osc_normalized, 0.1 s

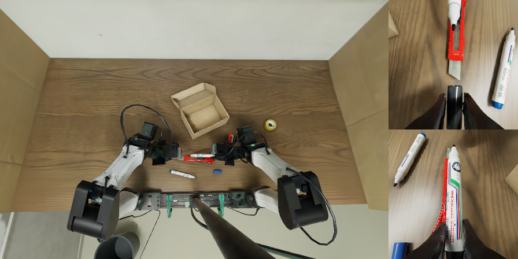R 194 -83 57, 1 76 -65, 100 0 1, 16. L 192 104 60, -2 -57 -82, -100 0 2, 15. Camera 38 33 903, 32 -4 -95, -1 -100 3

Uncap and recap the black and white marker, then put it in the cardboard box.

[-0.004, 0.012, -0.003, -0.002, 0.021, -0.010, 1.00, 0.000, 0.000, 0.000, 0.000, 0.000, 0.000, 0.99]
